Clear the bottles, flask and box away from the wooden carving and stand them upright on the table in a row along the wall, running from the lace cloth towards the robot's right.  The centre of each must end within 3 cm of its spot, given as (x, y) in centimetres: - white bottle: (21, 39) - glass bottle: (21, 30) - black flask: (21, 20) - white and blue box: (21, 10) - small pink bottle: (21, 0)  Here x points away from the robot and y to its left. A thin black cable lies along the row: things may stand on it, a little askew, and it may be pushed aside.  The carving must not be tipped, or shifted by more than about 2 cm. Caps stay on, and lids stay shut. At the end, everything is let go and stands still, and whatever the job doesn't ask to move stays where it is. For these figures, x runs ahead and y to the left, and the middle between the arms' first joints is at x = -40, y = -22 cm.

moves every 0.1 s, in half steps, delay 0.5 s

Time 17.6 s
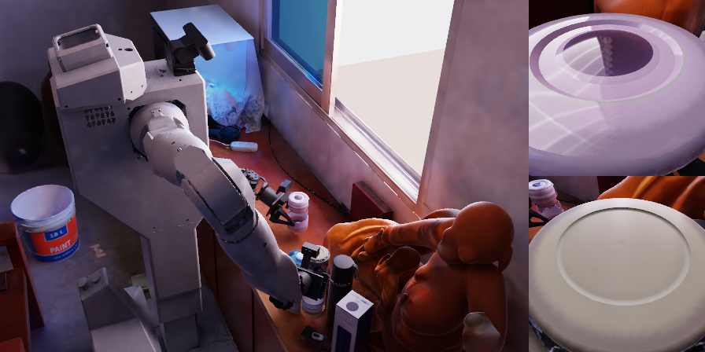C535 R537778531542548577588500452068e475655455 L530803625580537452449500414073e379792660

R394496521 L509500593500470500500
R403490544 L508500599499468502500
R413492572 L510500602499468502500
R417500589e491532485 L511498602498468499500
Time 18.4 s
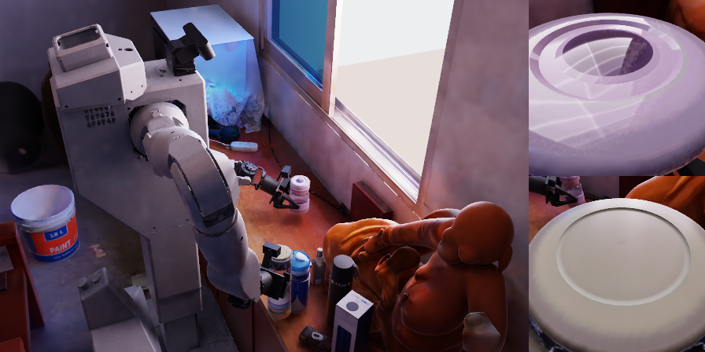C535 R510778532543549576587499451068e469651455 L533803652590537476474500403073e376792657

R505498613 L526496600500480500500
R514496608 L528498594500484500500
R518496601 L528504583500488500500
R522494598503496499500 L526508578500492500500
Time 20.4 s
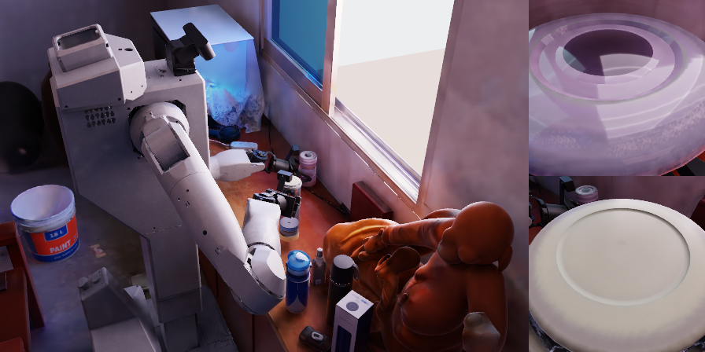C535 R523778618541548577589499454068e495731469 L543813708592537512513499401073e392794661

R501532522
R499530513
R495516507
R491508505
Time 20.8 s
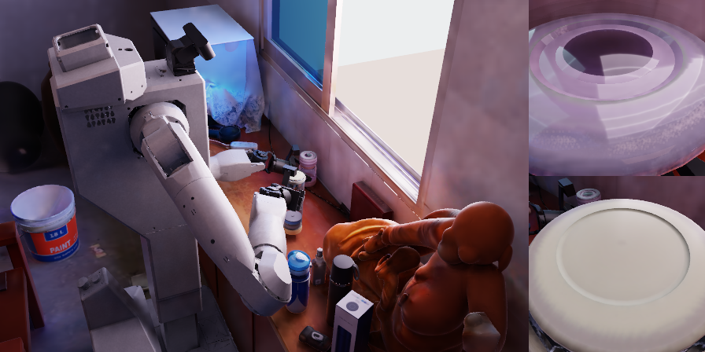C535 R525781630539549578590501455068e499742479 L544813708592537512513499401073e392794661

R491500505
R491500505
R491500505
R491500505
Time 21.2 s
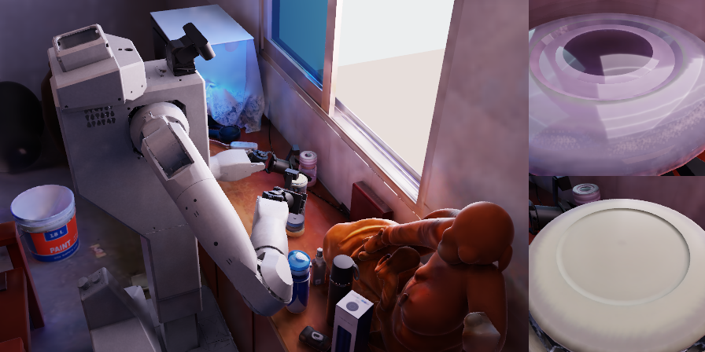C535 R527788633539548579590500456068e499747483 L544813708592537511513499401073e392794661

R495500502
R496500500
hold
hold
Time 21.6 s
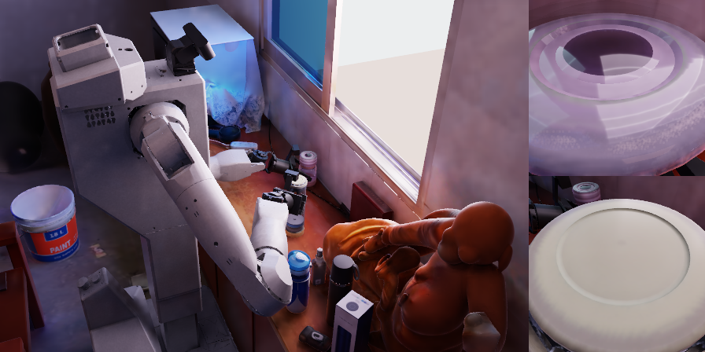C535 R527788633539548579590500456068e499747483 L544813708592537511513499401073e392794661

hold
hold
hold
R500500500500500500522 L500500500500498500518
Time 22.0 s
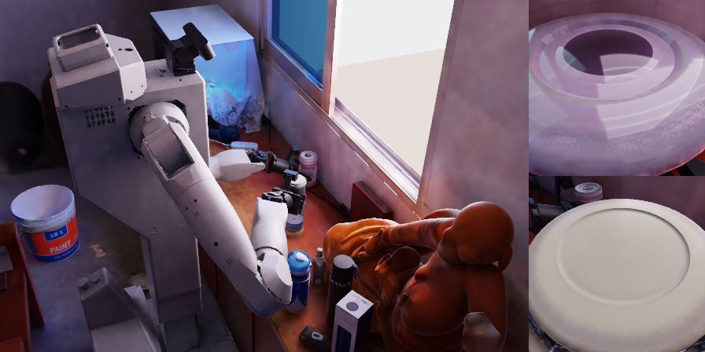C535 R526788633538548579590500457068e499747483 L544813708592537511513499401073e392794661

R500500500500500500522 L498500499500498500518
R501504498497500501515 L499500497501500498512
R502512496
R501508492 L498500499
R498506488 L494500498
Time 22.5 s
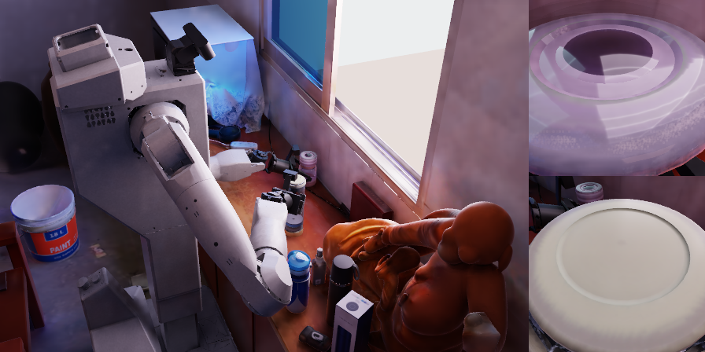C535 R526788634538547579590500457071e499747483 L544813708592537511513499401075e392794661

R489502476 L484500498
R481500462 L476500496
R472502438 L464498492
R467506423497504501500 L454496491500502500500
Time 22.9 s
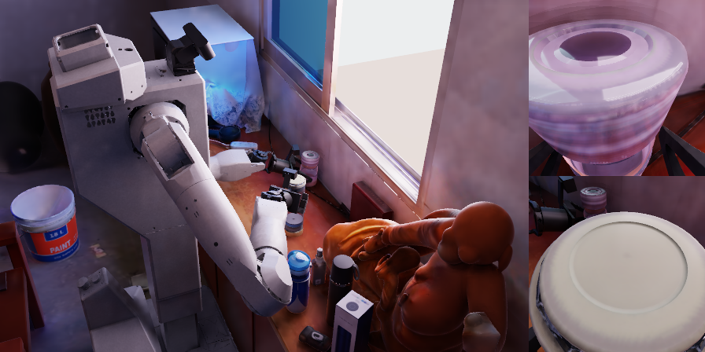C535 R526787634538547580590500457089e499747483 L544813708592537512513500401089e392794661

R459512407497506501500 L444490483500504500500
R455514401499510502500 L439488475500506500500
R452518393497512501500 L439478455500512500500
R450518390497514501500 L440472440500516500500
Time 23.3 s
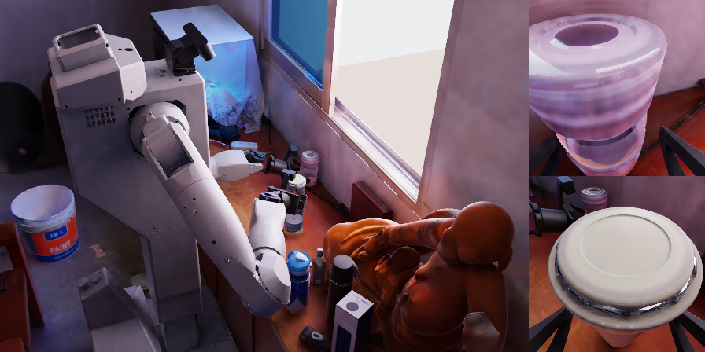C535 R524786630538546580590500457089e497743479 L541813706592537511512499401089e389794660

R449518388497516503500 L446466427501520498500
R450518386497516503500 L452464417501524498500
R451516384497516503500 L460464405498526499500
R452514382494516504500 L461462406498526499500
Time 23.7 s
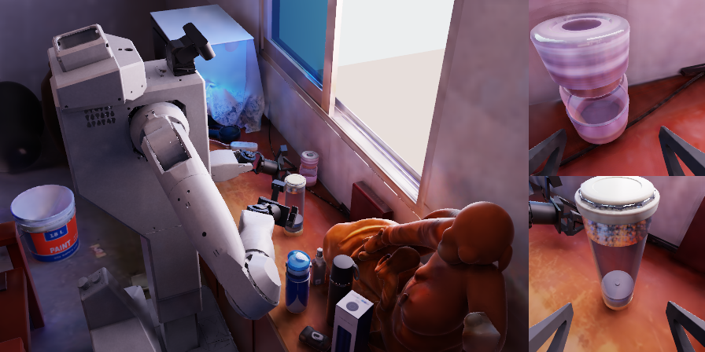C535 R516786613542545579588500453089e491731466 L531810701593536508509500400089e379793658

R457512380494514504500 L462460408501526498500
R464510379495512502500 L465460407501526498500
R481510375493512501500 L466462410499526497500
R493508371493512501500 L468462411499526497500
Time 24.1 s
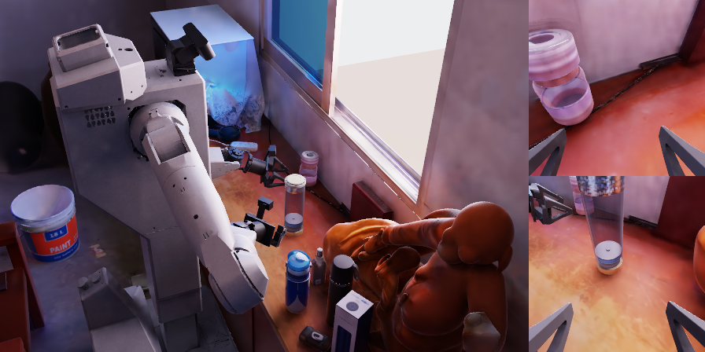C535 R507788593550545574582501443089e483714456 L521803687594535495495500400089e366789658

R512506368493510501500 L469464420501524498500
R523506367493508501500e508394512 L472466423500522500500
R535506376494508500500e511410515 L476470438500518500500
R532508381496506500500e508424516 L479474446501516498500
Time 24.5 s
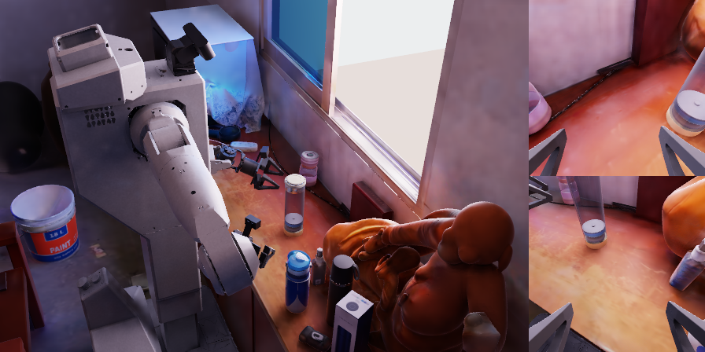C535 R499789570556546569577502436089e479694451 L514795669592533478477500403089e358786661

R528512401493506501500 L485482459501512498500
R528506429496504500500 L487486464500510500500
R517500464 L492492477500506500500
R510502476 L495494485498504499500
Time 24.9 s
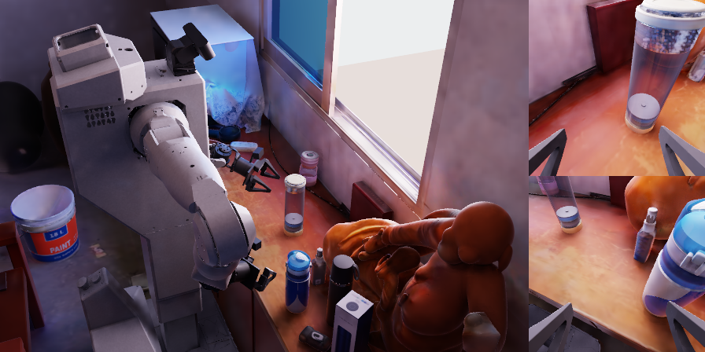C535 R502789548560547564572501431089e478674451 L509787653587532464462500408089e354784664

R504502486 L497498492
R500502494e489498495 L496500494
R500502496e489500495 L498500495
R505500498 L500500496
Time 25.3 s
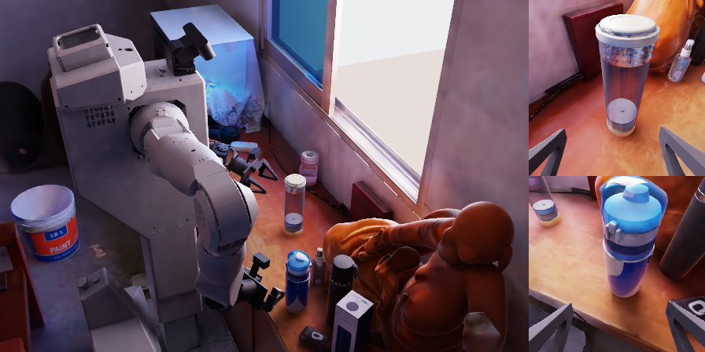C535 R508790531562548562570500429089e478665453 L506784646585532457455500411089e352783666

R507498499 L500500496
L500498496
L500498496
hold
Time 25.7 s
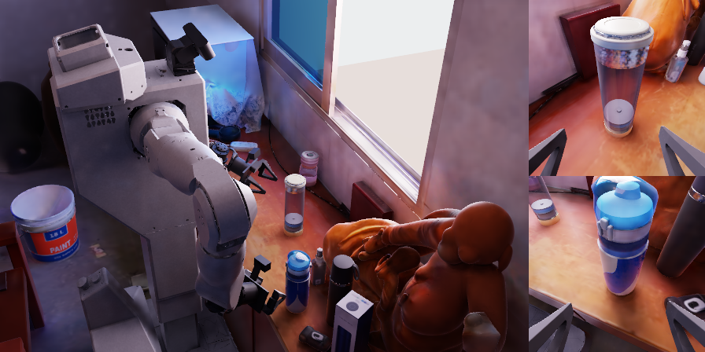C535 R508790529562549562570501429089e478664453 L506783645584532457454500411089e352783666

hold
hold
hold
R505502504 L503502497
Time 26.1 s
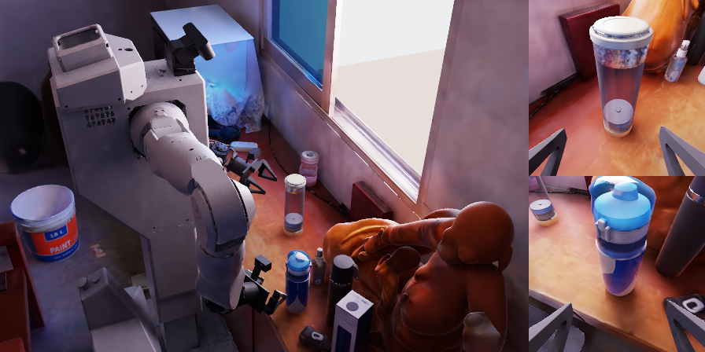C535 R508790529562548561570500429089e477664453 L505783645584532457454500411089e352783666

R508504508 L509502493
R523510523 L527508483499500497500
R535514534 L543512479498500495500
R549518549503500497500 L560514471497500492500
R551520554e498562488 L570514468497498492500
R551516554 L570508468499498493500
R553506555 L564502471498500495500
R542500544 L552498479
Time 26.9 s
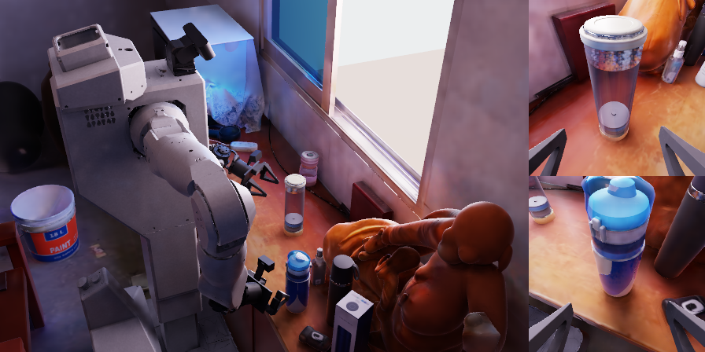C535 R511792531562550561570499429089e477666453 L508785642584531455452499412089e355784665

R532500533 L545496486
R519500521 L529498493
R510500513 L518500494
R503500508503500499460 L509500499500498500460
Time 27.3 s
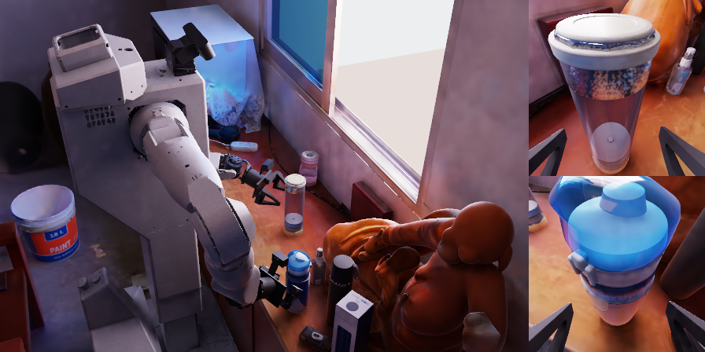C535 R521795540562549561570500429089e478676451 L520788634585527454452499412089e365789661

R502500505503500499460 L504502500500498500460
R503500503500500500460 L504502502502498501460
R503500503500500500460 L502502501502500501460
R502494501500500500460 L500496500500500500460
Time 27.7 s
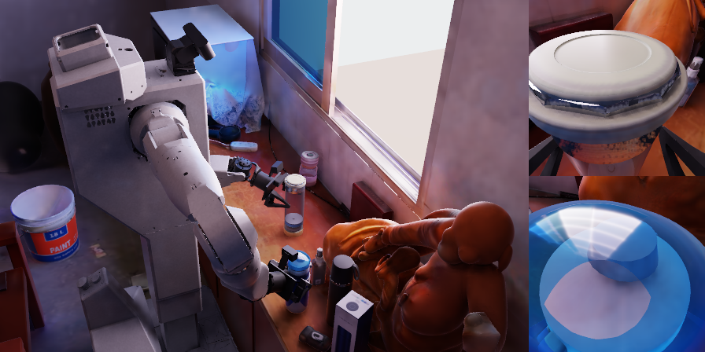C535 R527796545563548561570499429089e479680451 L527787631585525453452500412089e373791659

R500490500501500498460 L498492504500498500460
R497474497 L496476505
R494458498 L496458505
R496446498 L495446507
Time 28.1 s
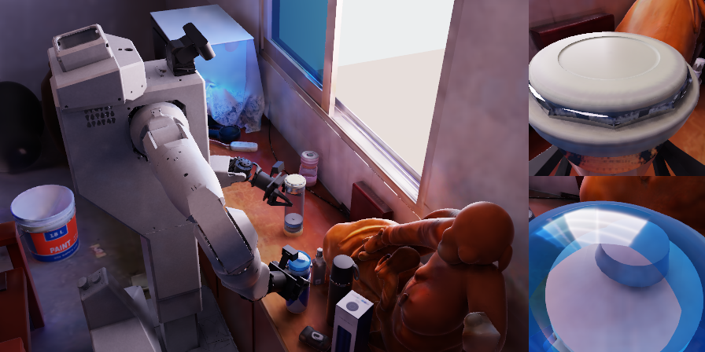C535 R527796546562548562570500429070e479681451 L527787631585525454452500412068e374791659

R498444499 L497434507
R499458502 L501444509499500493490
R501470503 L504456512
R503484503 L505470513
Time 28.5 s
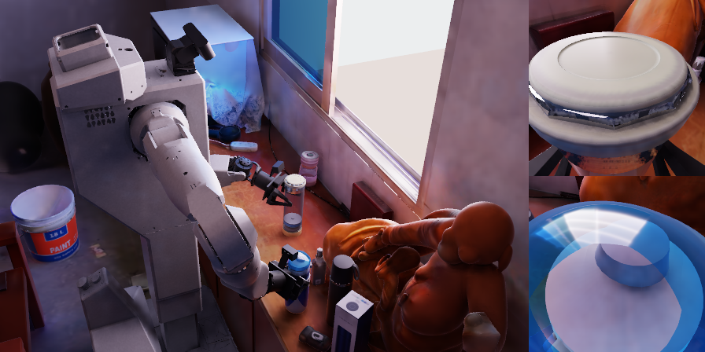C535 R526794545562549561570500429070e478679451 L527787631585528454453499412068e374791659

R501488507 L504476510
R501490509 L505478509
R501490509 L505478509
R501490509 L505478509
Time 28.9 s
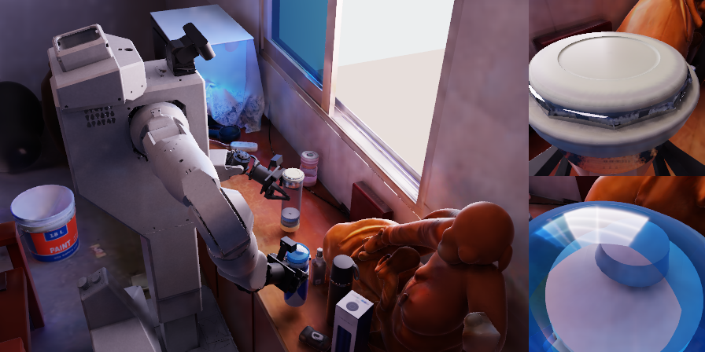C535 R526786544563549561570499429070e477670452 L525781631584528454452499412068e373791659

R501492507 L505478509
R502494505 L504482506
R501496503 L503488503
L501496503
hold
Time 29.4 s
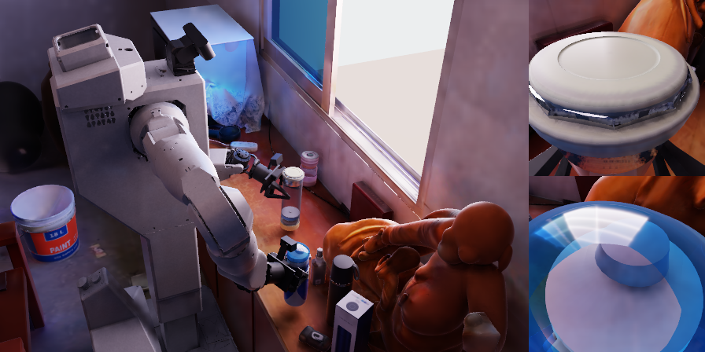C535 R526786544563549561570500428070e477669452 L525780631584528454453499412068e374791659

hold
hold
hold
R500500506500500500504 L500500506500498500504
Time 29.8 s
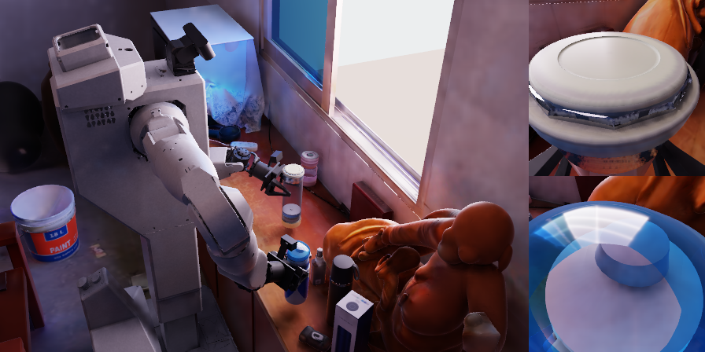C535 R526785544563548561570500428070e477669452 L526777632585526454453500412068e374791660

R496500514 L499500513500496500500
R491502537 L496500540500488500500
R488502556 L492500560499480502500
R480502585502498501500 L489502589499470502500
R477502601501496503500 L485504602499468502500
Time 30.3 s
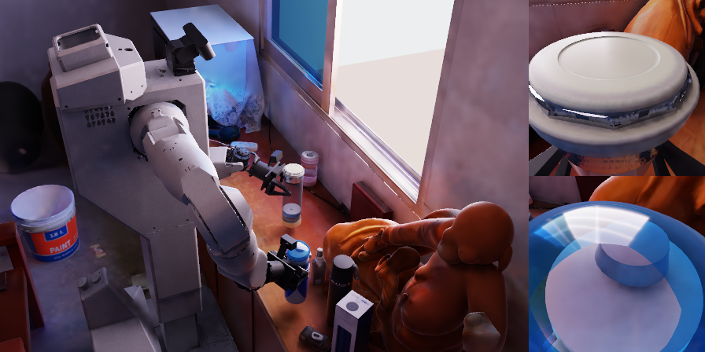C535 R526785545563548561570500429070e477669452 L526777632585526454453500412068e374791660

R478502610503494503500 L483506614499464502500
R479498613504492502500 L482504620499462502500
R485500609502488501500 L482502620499462502500
R488500608502486501500 L483502619499462502500
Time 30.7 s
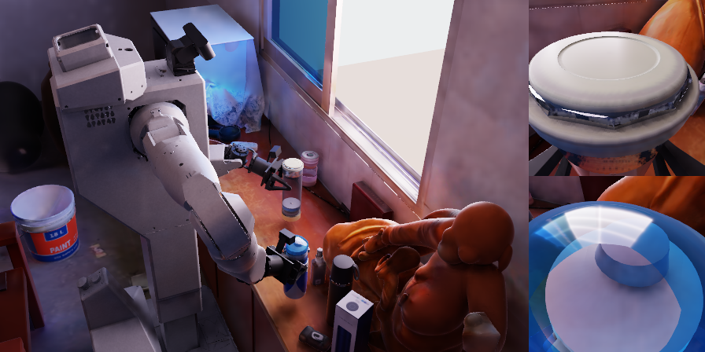C535 R525785552563548561570498429070e478675451 L525776642590525463462500408068e372791658

R495498606503484499500 L484504621499464502500
R497498605504484500500 L484502621498464499500
R505498602504484502500 L483504623500464500500
R508498601502484501500 L485504624499464502500
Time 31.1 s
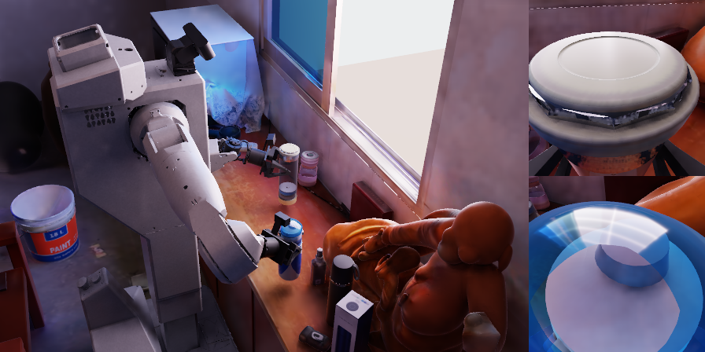C535 R521785572560549564573499432070e481692452 L523776667596526488487500401068e368790653

R511496598503486499500 L487500625499464502500
R512496596503486499500 L488498627500464500500
R513496594502488501500e515598556 L491498624500468500500
R515496593502490501500e513596562 L493500625500472500500
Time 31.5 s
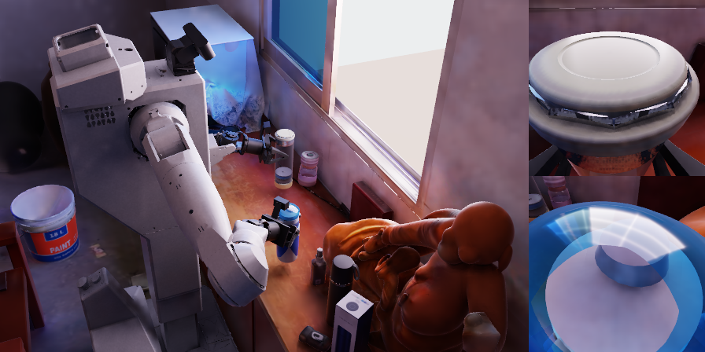C535 R520785592552549570581499441070e485712456 L519776693596526513514500401068e370791648

R509502586502492501500 L495498626500476500500
R499514580500492504500 L496494628500478500500
R507508570502494501500 L498494629502482501500
R512508564503494499500 L502494631504486502500
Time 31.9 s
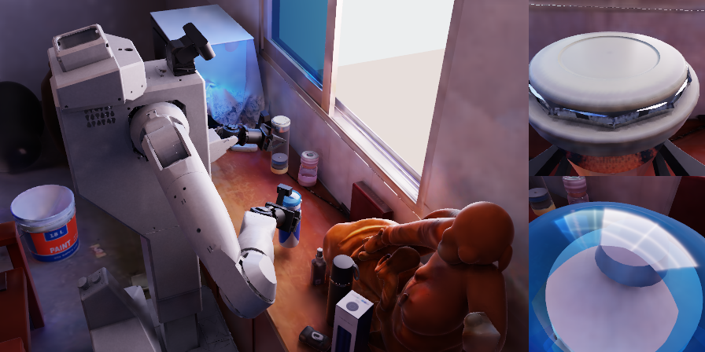C535 R523785610544549575586499450070e490729465 L516776719589526537538500408068e378793646

R506524548 L502496624504488502500
R502534536 L501496617502490501500
R500538522 L504502599502494501500
R499534513 L505508587502494501500
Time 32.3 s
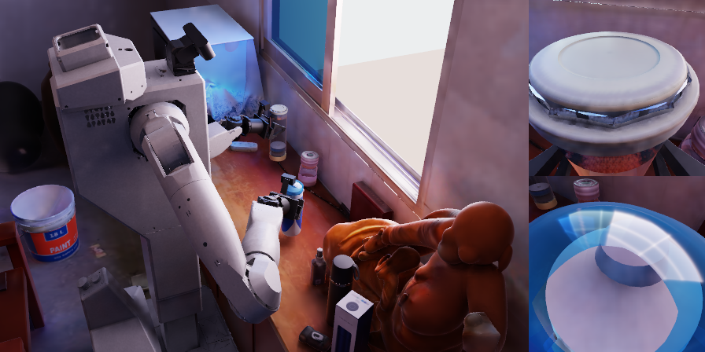C535 R525786626540549578589500454070e493745476 L515777744582526551553498415068e388794652

R498522506 L502520564
R495516502 L500530546
R495508502 L501536524
R495504502 L498536514
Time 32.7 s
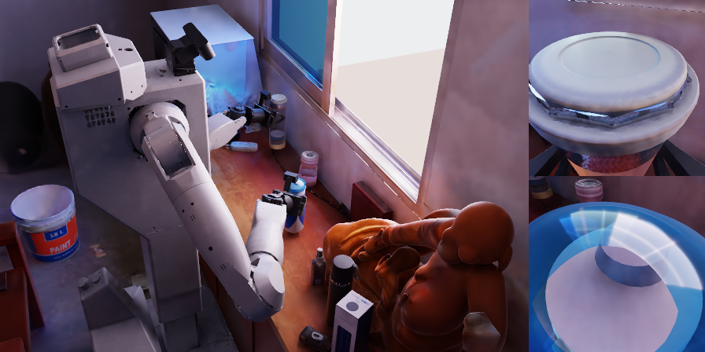C535 R527791634538548579590500456070e494752483 L514778767577527558560498420068e396794664

R495502502 L497520507
R495502502 L497512503
R495502502 L498506504
L499504502
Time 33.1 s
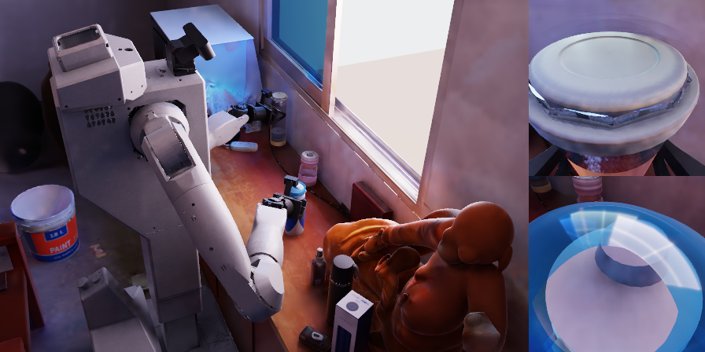C535 R527795634539548579590500456070e494754485 L515783778576526559562498421068e400793670

hold
hold
hold
hold
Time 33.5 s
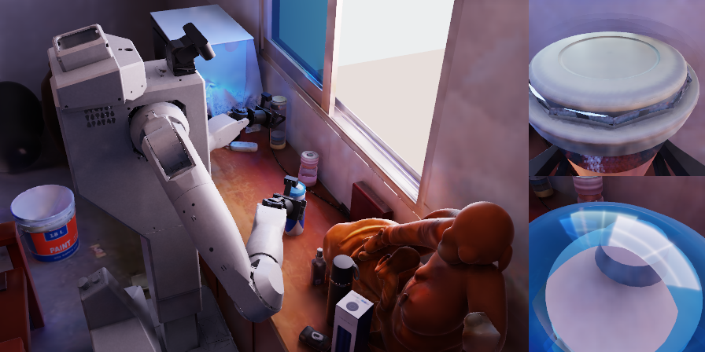C535 R527795635538548579590500456070e494754485 L515786779576526559562498421068e400793670

hold
R500500500500498500520 L499502502502500501523
R500500500500498500520 L497502501502498501523
R502502496498500499514 L498508499498498504515
R502506494 L497516497
R500504494 L495512496
R498504490 L492508492
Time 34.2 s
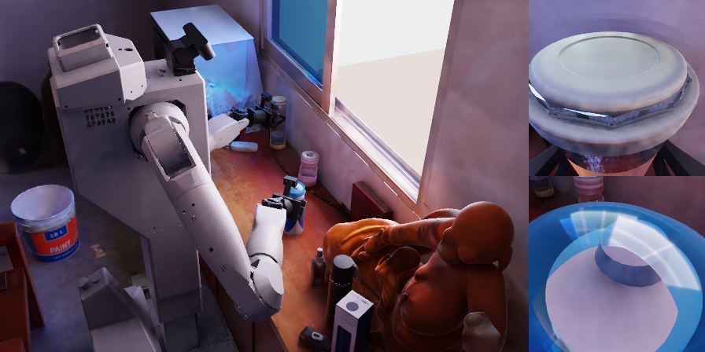C535 R526795635538548579590500457073e494754485 L515786780576525559562499421071e399793670

R489502476 L481506483
R484500461 L471504475
R476502438 L460508455497504501500
R473502424 L450508442497506501500
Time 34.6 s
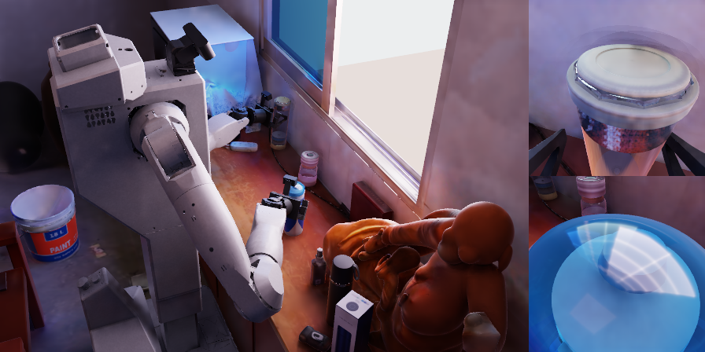C535 R526795635538547580590500457089e494754485 L515785780576525560562499421089e399793670

R472504410497506501500 L455510416499512502500
R476506403497508501500 L463514396498516504500
R476506401499508502500 L477516380497522503500
R482506399499508502500 L493516367497528503500
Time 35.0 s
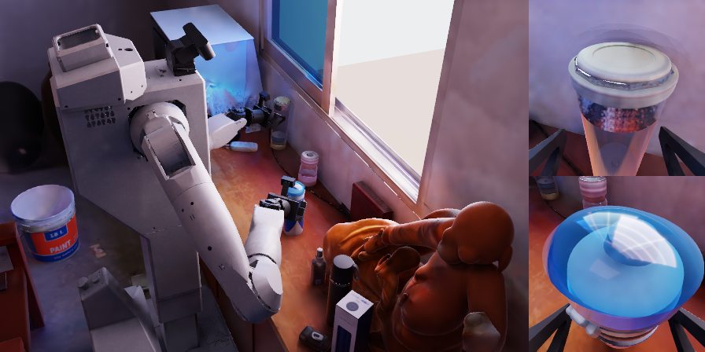C535 R524793631538547580590500457089e492750480 L512784776577525559561500421089e395793668

R488508400497510501500 L499516367497528503500
R490508400497510501500 L499514372498528504500
R490508398497510503500 L502514371498530504500
R493508397497512503500 L505514370500530504500
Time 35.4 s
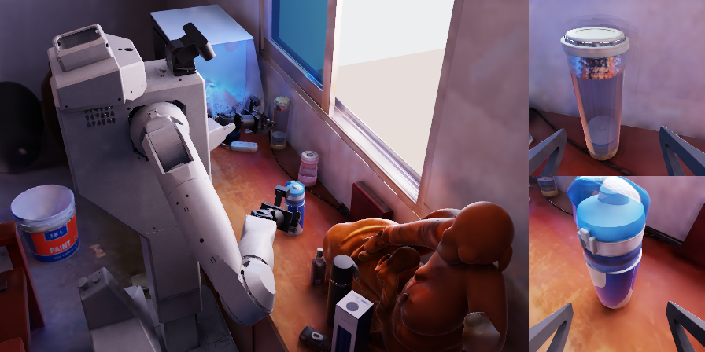C535 R519792615540546579589501454089e488737468 L504784761581525553554501416089e383793659

R503506395495512502500 L503512373500530504500
R506506392495510502500 L503510373500532504500
R514502389496510500500 L502510375500532504500
R519502387497510503500 L502510375501532503500
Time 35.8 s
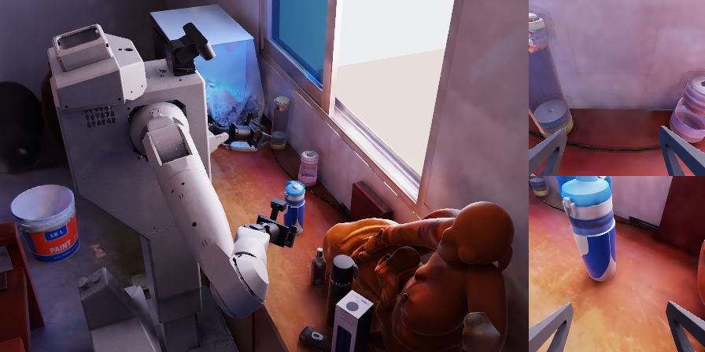C535 R517792597546545577586501449089e484719458 L505785734590527535536499407089e370791653

R527502379495510502500 L501510373499532502500
R532498372496508500500 L499510374498534504500
R535494365496508500500e506384511 L496510375500536504500
R539490360495510502500e506390518 L495508377501536503500
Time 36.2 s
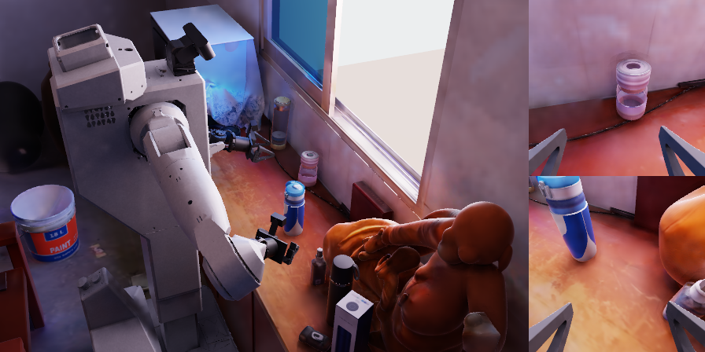C535 R518791578551545573581502442089e482700453 L506787709595529514515500401089e360787651

R538484353495510502500e500392520 L494506380501534503500
R542482344494510500500e492400518 L492506384499532502500
R549476362493510497500 L492504399499530502500
R546474391494510498500 L496504412499526502500
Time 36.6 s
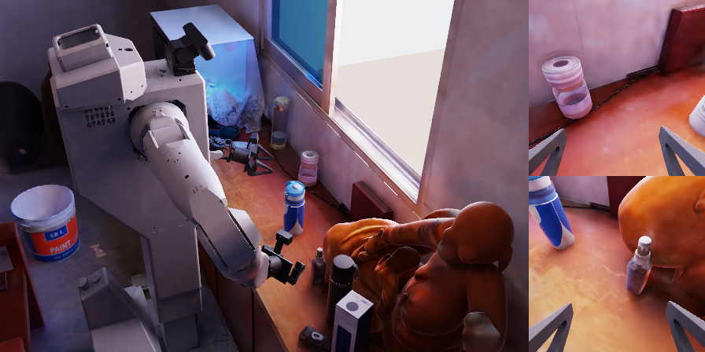C535 R523790556555546570578503437089e480680452 L507788683595530491491500400089e353784653

R531478426497506497500 L499500435502520501500
R527480440497506497500e469478496 L498498447500516500500
R517488459e465492490 L499500467500510500500
R516488476e468498489 L500502480
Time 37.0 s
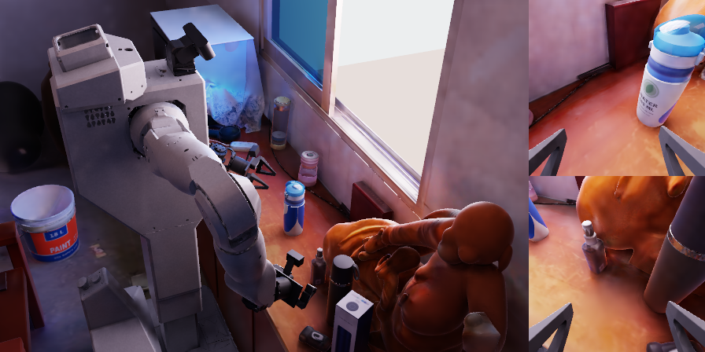C535 R530787530559548566574502432089e480662455 L506790659590531469467500405089e351783658

R517488490 L500502489
R510494496 L499502493
L499500493
L500500494
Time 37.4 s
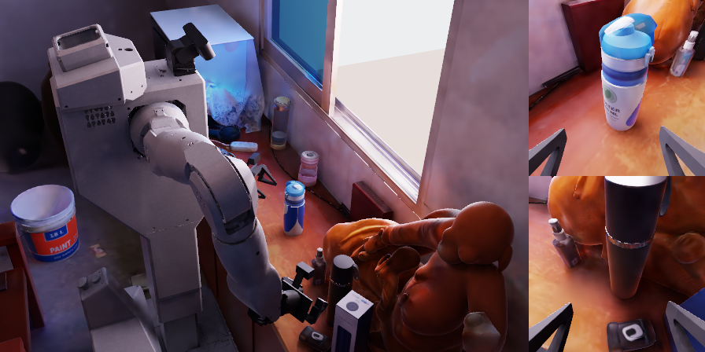C535 R535784515562548562571501429089e477655456 L505790647585532457455500411089e351783662

L500502496
R499502497 L499502493
L500500496
hold
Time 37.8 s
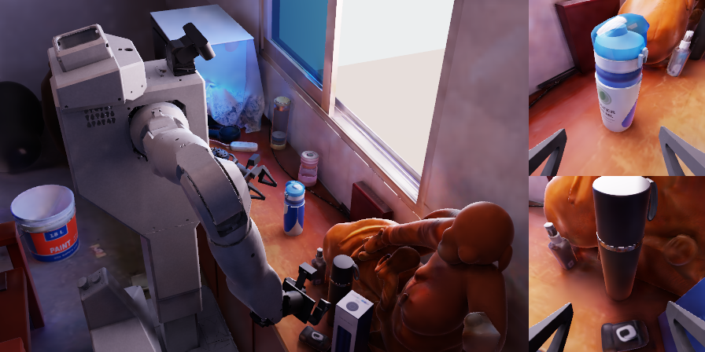C535 R537782514563547562570500429089e474655455 L505790645584532456454500411089e351783662

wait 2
R506502502 L505502498
R508504506 L509504495
R522510520 L528508486497502497500
R535514536e494542484 L544512477496500494500
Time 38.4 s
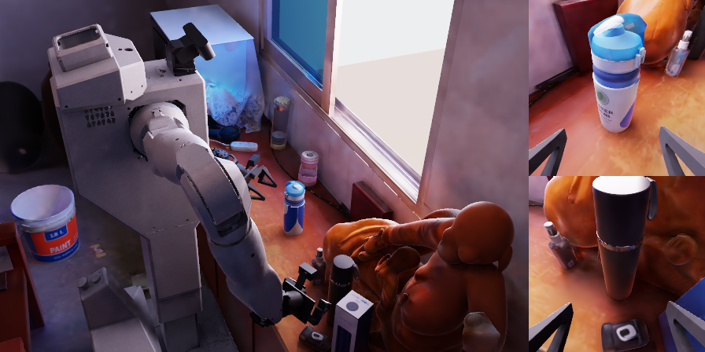C535 R537782514563547562570500429089e474655455 L505790645584532456454500411089e352783662

R548518551e497560481 L561514469497500492500
R558516559 L569512466497500492500
R560510560 L569508470499500493500
R550508551 L565502475498498495500
R540506539 L552498479
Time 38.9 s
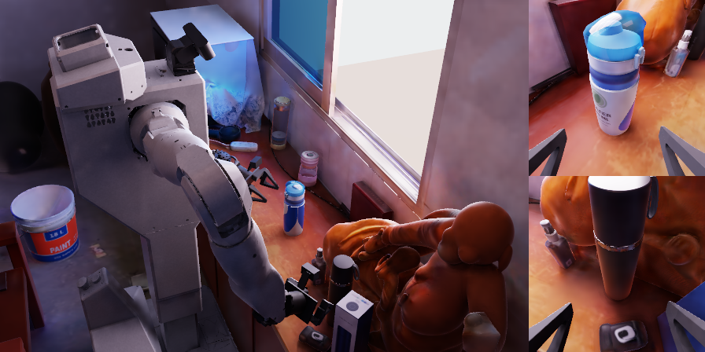C535 R539784515562549561570500429089e474657454 L508792643584531455453499412089e354784661

R533504531 L543496481
R519502521 L529498488
R514498512 L518500494
R508500506501502498460 L509500499500500500460
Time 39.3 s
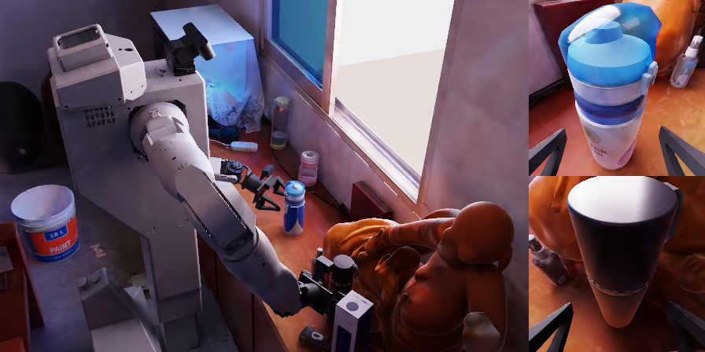C535 R550786526562548562571500429089e475667452 L520795636585527454452500412089e365789657

R506500502500502500460 L504502500500500500460
R503498503500500500460 L503502499500500500460
R502498501500500500460 L502500501500500500460
R502494501501500498460 L500496500500500500460
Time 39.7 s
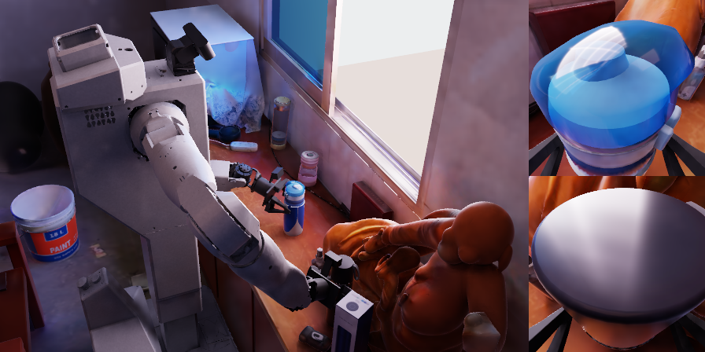C535 R555787531562548562571500429089e477673451 L527794632585525454452500412089e372791655

R500490500501500498460 L499492502500500500460
R499474497 L497474503
R497458497 L494458504
R499442497 L493444506
